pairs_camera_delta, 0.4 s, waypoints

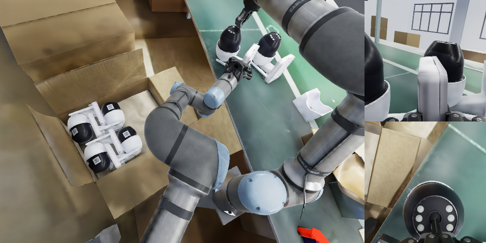R 243 -413 833, -23 35 91, 63 -66 42, 0. L 303 -283 891, 60 -63 49, 79 57 -22, 25. Camera 736, 21 -37 -91

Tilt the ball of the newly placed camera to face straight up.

R: position x=+14 y=+12 z=-3 rotation rx=+4.0 ry=-4.2 rz=+2.7 grip=+1 | L: position x=-3 y=+0 z=+3 rotation rx=-0.4 ry=-0.3 rz=-0.3 grip=-25
